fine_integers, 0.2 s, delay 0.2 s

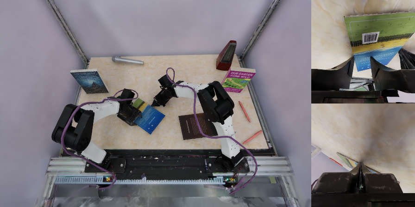R 357 64 12, 16 49 -86, -59 -65 -48, 0. L 251 160 19, 17 -12 -98, 79 -57 21, 46. Camera -108 20 863, 48 3 -87, 0 -100 -4
35737,6363,1160,-24503,8727,175,0,25055,16047,1851,26280,13397,1502,4621

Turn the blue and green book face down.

35437,6165,774,-24740,8846,211,0,25472,15733,2059,26103,13313,1522,4569
